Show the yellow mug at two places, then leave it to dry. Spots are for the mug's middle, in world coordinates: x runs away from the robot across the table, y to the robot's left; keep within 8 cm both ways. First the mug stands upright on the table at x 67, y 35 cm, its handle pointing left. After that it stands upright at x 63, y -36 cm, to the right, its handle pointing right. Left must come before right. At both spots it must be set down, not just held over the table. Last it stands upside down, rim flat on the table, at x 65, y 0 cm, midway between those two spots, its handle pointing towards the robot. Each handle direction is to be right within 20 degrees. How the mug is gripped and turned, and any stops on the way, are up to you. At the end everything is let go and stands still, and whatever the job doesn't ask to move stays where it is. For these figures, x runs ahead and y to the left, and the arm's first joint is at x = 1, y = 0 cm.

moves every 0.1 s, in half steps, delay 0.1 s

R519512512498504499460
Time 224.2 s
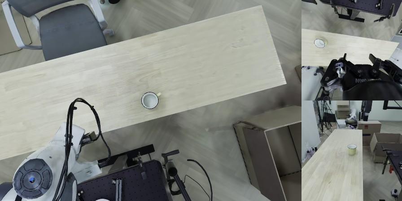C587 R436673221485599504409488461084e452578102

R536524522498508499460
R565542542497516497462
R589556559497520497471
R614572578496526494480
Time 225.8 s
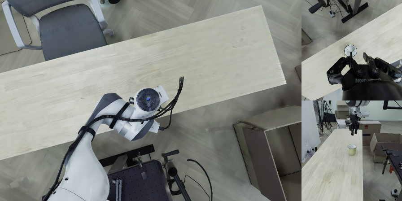C587 R498719256492600496405494529044e450597167

R614628595477578504500
R587618580479578505500
R564604567480574507500
R534578551485562507500
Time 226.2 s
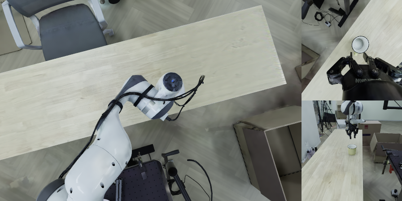C587 R514737265488599489423498564044e458618184

R515554540488552508500
R505526532493534506500
R501506526498520506500
R498494521500510504500
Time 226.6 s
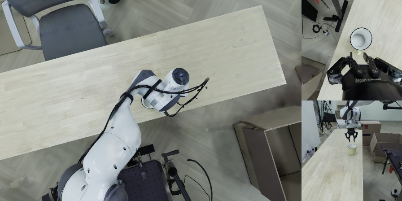C587 R517747269484598486440501580044e463632189

R498490516500508504500
R498490512500506504500
R496492509500504504500
R499496508
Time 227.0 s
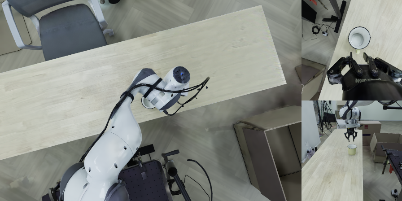C587 R517747270483598487442501582044e464633189

R500498504
hold
hold
hold
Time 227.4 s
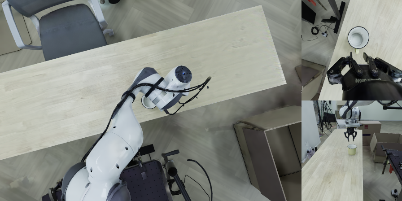C587 R517746271481597487443500582044e465634189

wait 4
R496510505
R492522510500498500500
R488544510500496500500
R487562506
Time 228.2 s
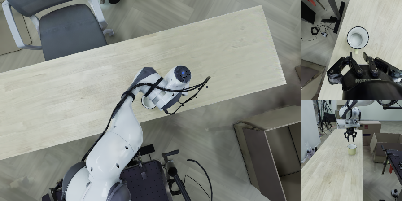C587 R516747271481597487443500582044e465635190

R489576502
R494580500
R499572502
R501560503
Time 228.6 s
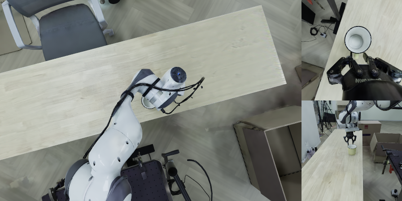C587 R513757270480597485442501581044e465640191

R504536506503498497500
R507518509505498498500
R508506512505498498500
R508502512505498498500
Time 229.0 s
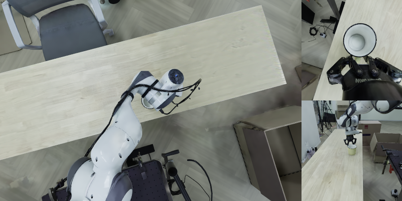C587 R512763270480597485442501581044e465643192

R509502510505498498500
R508504507
R507504505
R504504501
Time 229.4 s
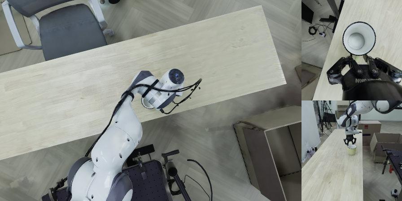C587 R513763271481597486442500581044e465643192

hold
hold
hold
hold
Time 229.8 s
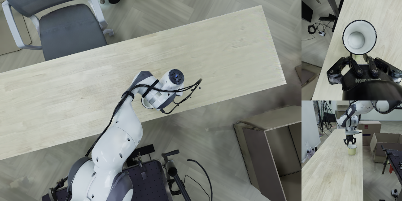C587 R514763271482597487441500581044e465644192

hold
R499498497500500500460
R499498497500500500460
R499498497500500500460
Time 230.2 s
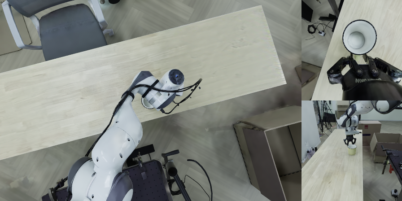C587 R514763271482597487441500581037e465644192

R499496497500500500468
R499496497500500500476
R499494497500500500484
R498486499500500500484
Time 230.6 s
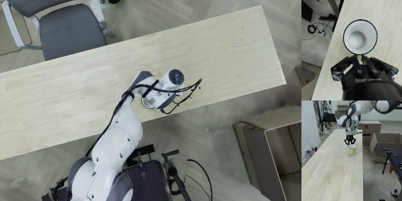C587 R514764271482597487441500581017e465643192

R498476499500500500484
R482458495500494500490
R467440492500488500490
R427436485498472499490
R393438478498460499490
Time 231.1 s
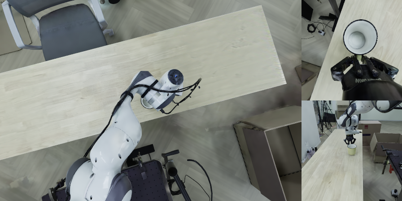C587 R512761271482597487438499579017e463641192

R356452467497446497490
R334466458497436497490
R324474450497430497490
R326474446497428497490
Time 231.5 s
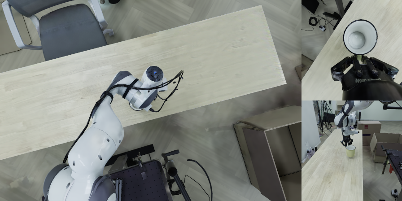C587 R491758270485598483420498560017e452631191

R331472444497428497490
R336470446497428497490
R341470450499428497490
R344470454499428497490
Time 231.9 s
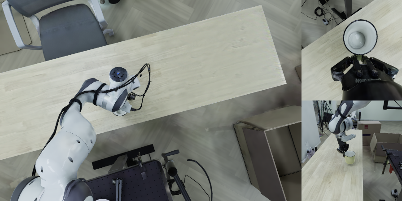C587 R462758265493597478404499527017e438622188

R346470456501428498490
R346472461501428498490
R347472463501428496490
R348472466501428496490
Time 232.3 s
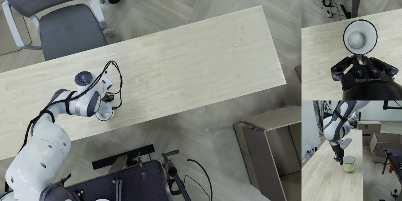C587 R435758259500597477401498490017e427616183

R349474468501428496490
R350476473501430496490
R351476475501430496490
R351478480501428496490
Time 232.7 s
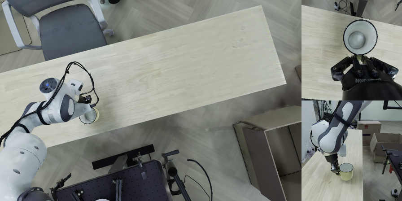C587 R409757253508597479411498455017e417614178

R351478482504428495490
R349478487504428495490
R346478493504428495490
R344480498504428495490
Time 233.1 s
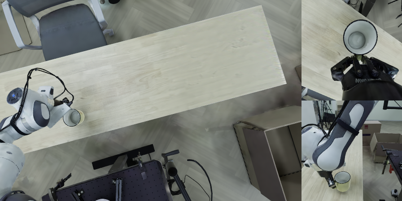C587 R383756246515598484433498426017e408614174

R344486500504430495490
R345492503502430494490
R343496502501430492490
R341498506501430492490
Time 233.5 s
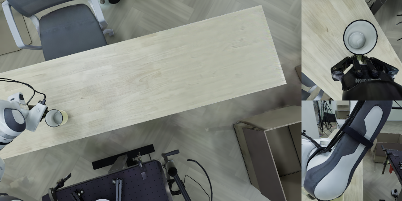C587 R357755241517598492465498406017e400616170

R339498507504430491490
R336498510504430491490
R341498512504432491490
R347500514505434493490
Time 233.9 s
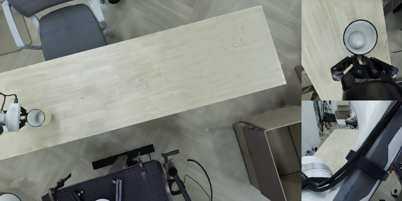C587 R331755236519598498501498400017e391624168

R368508520505444493490
R386514523505452493490
R418524529505466491490
R439530530507474492490
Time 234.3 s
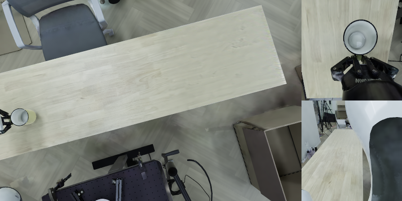C587 R311756233518598504530498405017e384635166

R466532534507486492490
R483532534507492494490
R493522534507496494490
R499512532507498494490
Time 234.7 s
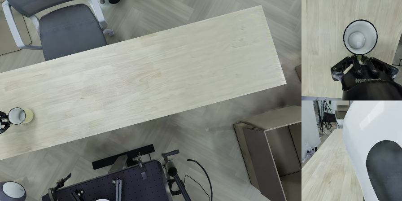C587 R305762233518598506538498408017e380644166

R502504529507500494490
R503504525505500493490
R505502526505500493490
R506502524505500493490
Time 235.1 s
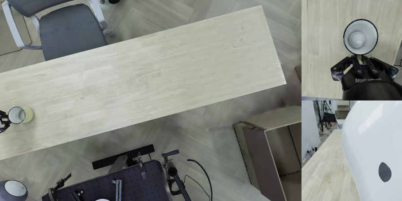C587 R304763234518598506538499408017e380646166

R506502524507500494490
R507502522507500494490
R505502521506500496490
R504502519504500495490
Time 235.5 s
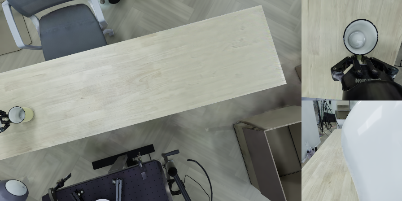C587 R304763234519598506539499408017e380647166

R502502518
R501500513
R501500509
R500500504
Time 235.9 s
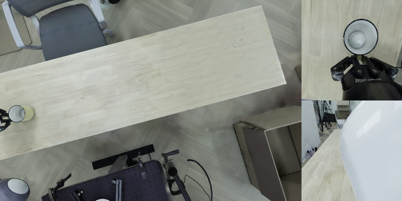C587 R305763236521598508539499408017e380649166

hold
hold
hold
hold
R500500500502502501528
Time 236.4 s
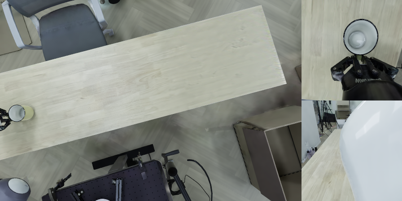C587 R305763237521597508539499408017e380650166

R500500500502502501528
R501500498502500501527
R497498497500500500519
R493496495499500502511
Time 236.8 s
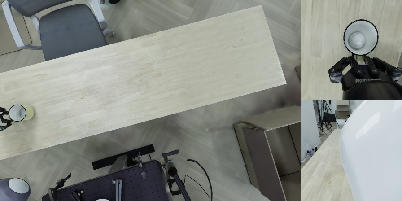C587 R305764237522597508538499408037e380650166

R495496496
R495496496
R496496499
R499496497
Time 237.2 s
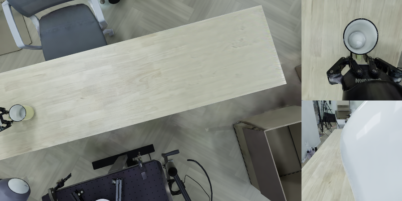C587 R305764237521597509538500408044e379650166

R499496497
R501496498
R501496498
R501496498
R501498496
R501498496
R501500496
R501500496
R501500496
R501500496
R501500496
R501500496
hold
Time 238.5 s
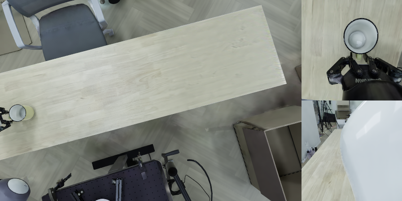C587 R304763237521597509538500408044e379650166

hold
hold
hold
hold
R500500500500500500460
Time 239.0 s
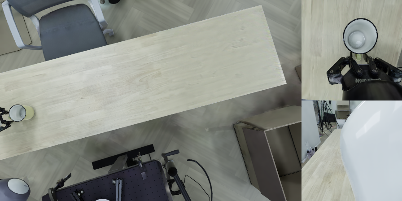C587 R305763237521597508538500408044e380650166

R500500500500500500460
R500498500500500500460
R500498500500500500467
R500498500500500500476
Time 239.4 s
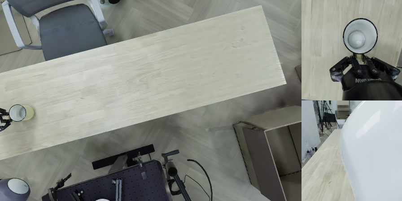C587 R305763237521598508538500408020e380650166

R500498500500500500484
R500488500500498500484
R502480501500500500484
R515462506500506500490
R528442511502514501490
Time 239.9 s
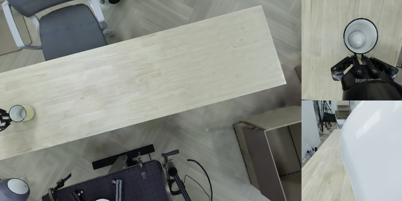C587 R305763236521598508538499407016e380648166

R566442523503532499490
R599446531503548499490
R634462541503564499490
R658476545503574499490
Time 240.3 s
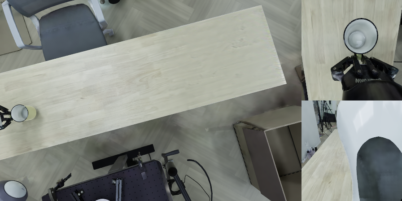C587 R313757239521598504522499403016e383641168

R671484546503580499490
R672486542503584499490
R669484541503584499490
R663482539503584499490
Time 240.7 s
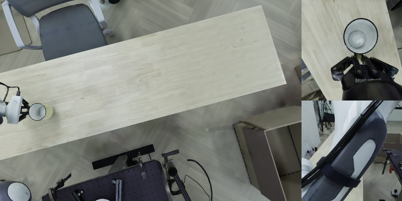C587 R335757247522597495487498401016e391632173

R659480539505584498490
R655482542505584498490
R654482544505584498490
R652484545504584500490
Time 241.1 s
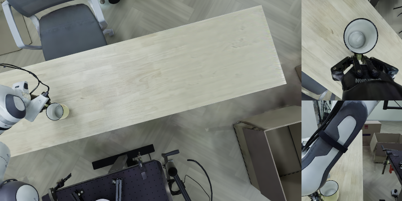C587 R364756254518597485441498419016e401625177

R651484547504584500490
R651486547503582499490
R650486549503582499490
R650486551503582499490
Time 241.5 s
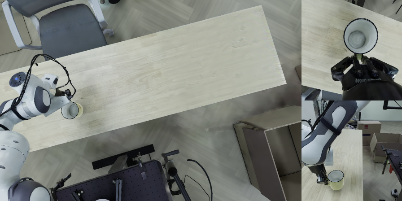C587 R390756260510597479412499452016e411622181

R649486553503584499490
R648486554503584497490
R646488554501584498490
R646490556501582498490
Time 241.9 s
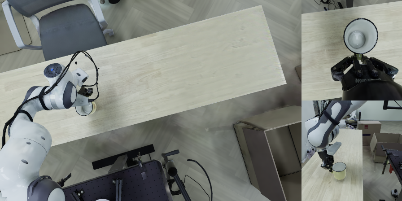C587 R415755267501597477400499494016e421622185

R644492559499582497490
R645494564499582497490
R645498568498582499490
R646502573498580499490
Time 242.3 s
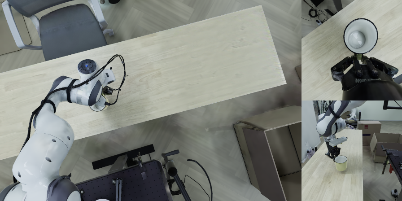C587 R440754273491598480407499538016e432623187

R648504573496580499490
R647504575496580499490
R641506575496578499490
R634508575498574499490
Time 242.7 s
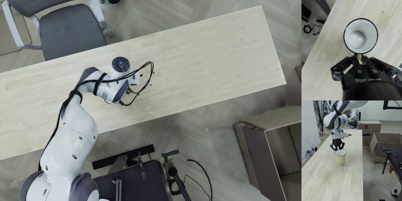C587 R462753279484597485428499570016e442627190

R613516569498562499490
R595522564496554499490
R565532555496538499490
R544540549496528499490
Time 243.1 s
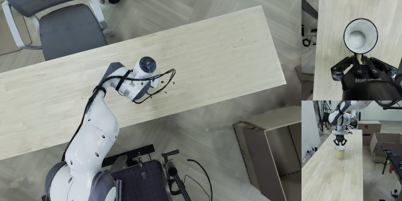C587 R484755286479597492462499592016e453637193

R517544539498514499490
R501544530498506499490
R492536527
R490526526
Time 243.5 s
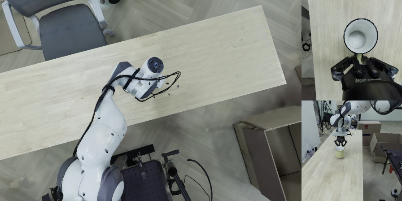C587 R490761288478597494471500596016e457645194

R491514524
R491506522
R494500521
R493500519
